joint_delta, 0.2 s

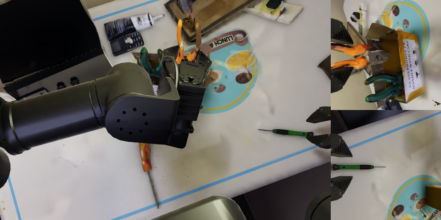R joints 63 -25 -53 -135 4 15 82, 167 -414 83, 19 37 -91, 89 -46 0, 38. L joints -84 10 -89 -105 -55 -25 -75, 413 -175 212, 58 -38 -72, 58 81 4, 45. Camera 144 -16 970, 22 -9 -97, -37 -93 0

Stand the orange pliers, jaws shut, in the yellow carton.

R500500500500500500500501 L538504468506446525518455
